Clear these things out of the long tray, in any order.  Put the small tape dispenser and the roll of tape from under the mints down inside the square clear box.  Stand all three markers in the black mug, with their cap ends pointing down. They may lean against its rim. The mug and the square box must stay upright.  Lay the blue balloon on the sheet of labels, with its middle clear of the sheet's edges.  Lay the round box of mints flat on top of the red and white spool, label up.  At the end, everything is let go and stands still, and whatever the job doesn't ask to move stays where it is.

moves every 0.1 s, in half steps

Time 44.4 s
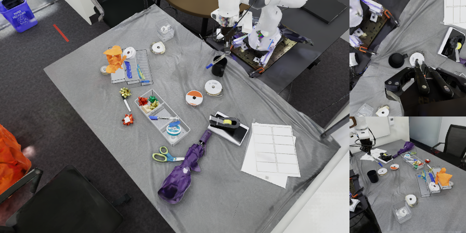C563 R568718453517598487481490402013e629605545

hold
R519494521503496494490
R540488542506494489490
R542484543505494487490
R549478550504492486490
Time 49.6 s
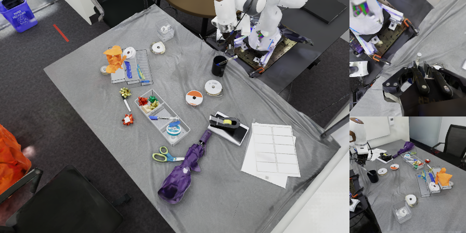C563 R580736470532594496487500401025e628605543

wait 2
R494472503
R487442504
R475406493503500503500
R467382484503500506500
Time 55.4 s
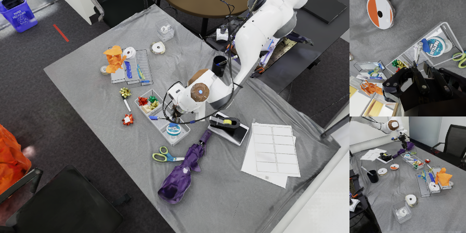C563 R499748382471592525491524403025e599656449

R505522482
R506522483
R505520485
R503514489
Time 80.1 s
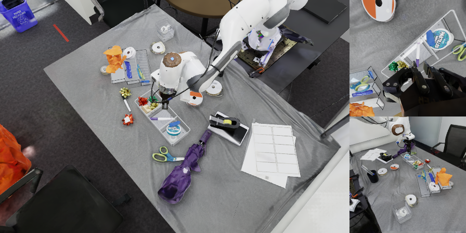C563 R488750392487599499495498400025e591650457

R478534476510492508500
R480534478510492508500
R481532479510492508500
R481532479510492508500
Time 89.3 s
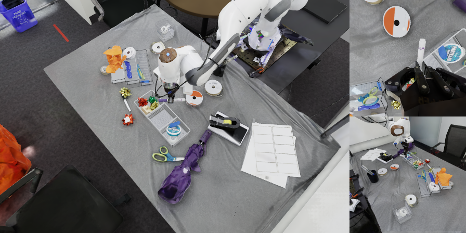C563 R499753404505600503495503400014e591643461

R582472563496498474490
R582470566494498473490
R584468569493498471490
R591468577493498469490
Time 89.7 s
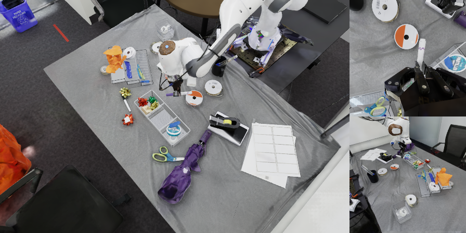C563 R508750413517599502494503400014e593636465

R576472563493498474490
R576470563491498476490
R582468566491498473490
R590468572492500470490
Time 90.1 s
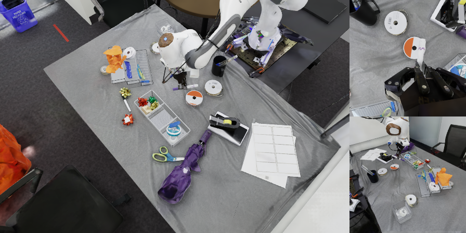C563 R517748421528596501493503400014e594630470

R576470560491500476490
R576470560491500476490
R582468563490500474490
R589466571490500471490
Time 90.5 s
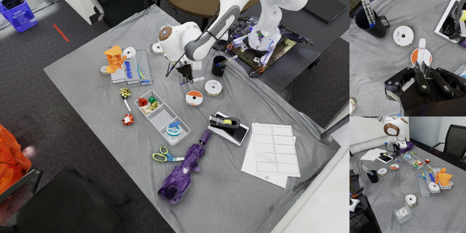C563 R525745429539592500492503400014e595626474

R574470560491500476490
R575470562491500476490
R579468563491500476490
R585468566491500473490
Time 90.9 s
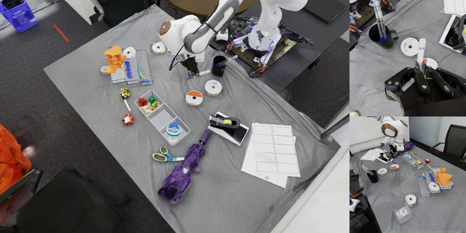C563 R534742438549587499492503400014e596622479

R571470557491500478490
R564472553492502480490
R558474550492502483490
R554476545492500483490
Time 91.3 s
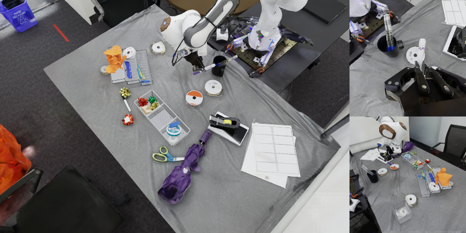C563 R540740444556583497491503400014e596619482

R550478541492500485490
R544478536494500487490
R538480530492500488490
R534480529493500490490
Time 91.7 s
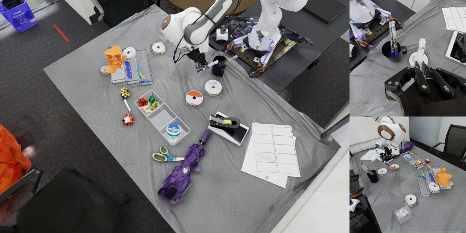C563 R545739448561579497491503400014e597618484

R533482527492500491490
R530482527493500493490
R531482526493500493490
R526482522493500493490
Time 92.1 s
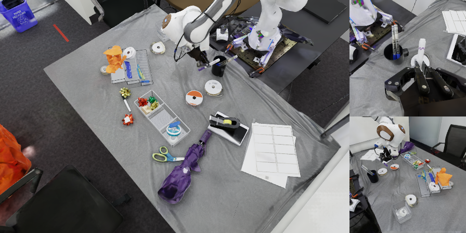C563 R547738450563578496491502400014e597617485

R523484520495500494490
R519486515495500494490
R518486514494500497490
R515488513494500497490
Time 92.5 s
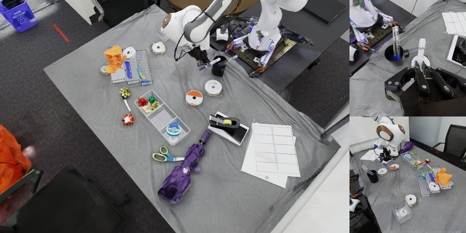C563 R548738450564577496491502400014e597617486

R515488513494500497490
R514488512
R510490508
R507494502
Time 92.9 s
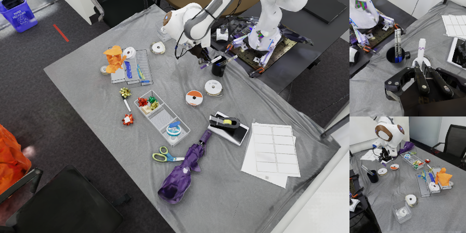C563 R550736452565576494491500400014e598616487

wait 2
R499504499
R497504497
R496504498
R496504498
R496504498
R496504498
R496504498
R496504498
R496504498
R496504498
R496504498
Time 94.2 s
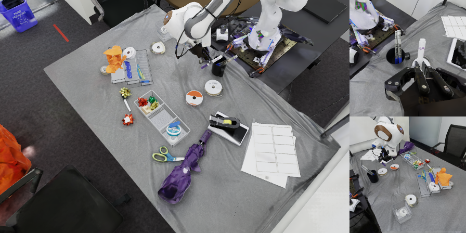C563 R550736452565576494490500400014e599615488

R496502498
R496502498
hold
hold
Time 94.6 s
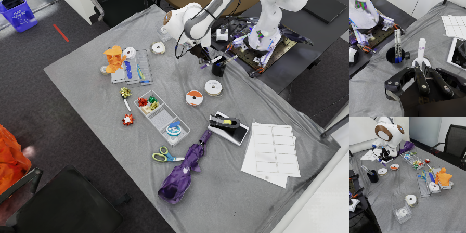C563 R550736452565576494491500400014e598616488

hold
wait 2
R520494519499502490490
R538488539498502480490
R557482559497502470490
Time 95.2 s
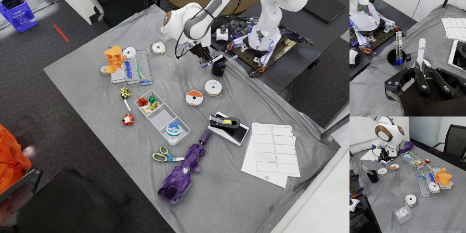C563 R551736453567574494491501400014e598616488

R566480575495504464490
R563480572496504466490
R564478574495506464490
R569476573495504464490
